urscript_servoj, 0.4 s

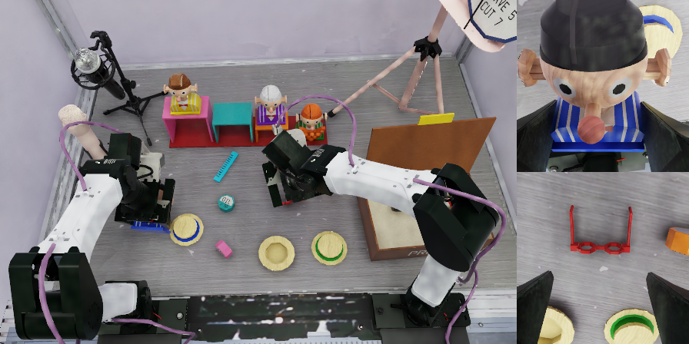R joints 48 99 67 -34 15 30, 265 -47 76, 45 12 -88, 26 -97 0, 86. L joints -1 71 47 -54 6 5, 199 286 85, 19 -10 -98, -12 -99 8, 72. Camera -167 13 957, 49 3 -87, -2 -100 -4
servoj([0.8442, 1.7222, 1.1670, -0.6006, 0.2596, 0.5259]) # right
rq_move(2) # right
servoj([-0.0228, 1.2387, 0.8164, -0.9350, 0.1087, 0.0815]) # left
rq_move(44) # left

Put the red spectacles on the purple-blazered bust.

servoj([0.9162, 1.5836, 0.9515, -0.2734, 0.4518, 0.5463]) # right
rq_move(0) # right
servoj([-0.1339, 1.1838, 0.8046, -0.6883, 0.1321, -0.1036]) # left
rq_move(163) # left
